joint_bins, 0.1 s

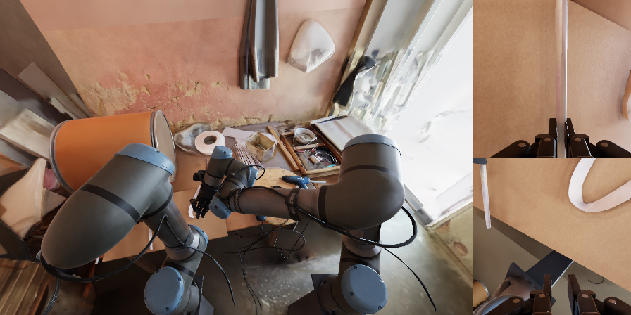R joints -28 -110 -102 -49 121 35, 280 240 151, -37 36 -86, 39 -78 -49, 20. L joints -18 -94 -130 -73 69 58, 310 508 58, 23 -52 -82, 26 -78 57, 10. Camera -104 74 911, 69 0 -72, -1 -100 -1

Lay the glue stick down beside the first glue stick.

128 128 128 128 128 128 58 130 121 137 146 144 131 0
